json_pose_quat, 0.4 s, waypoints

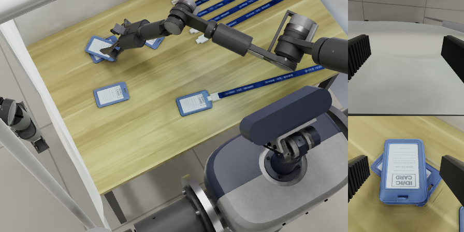R 703 106 68, 54 45 -71, 64 -77 -1, 72. L 455 422 226, 25 -2 -97, 97 6 25, 74. Camera -137 310 1518, 32 -17 -93, -48 -88 0
{"right": {"position": [0.703, 0.106, 0.068], "rotation": [0.132, -0.870, -0.313, -0.357], "gripper": 0.072}, "left": {"position": [0.455, 0.422, 0.226], "rotation": [0.098, 0.681, 0.722, 0.078], "gripper": 0.074}}

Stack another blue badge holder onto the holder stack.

{"right": {"position": [0.685, -0.039, 0.043], "rotation": [0.098, -0.893, -0.244, -0.365], "gripper": 0.075}, "left": {"position": [0.454, 0.420, 0.226], "rotation": [0.097, 0.682, 0.721, 0.078]}}
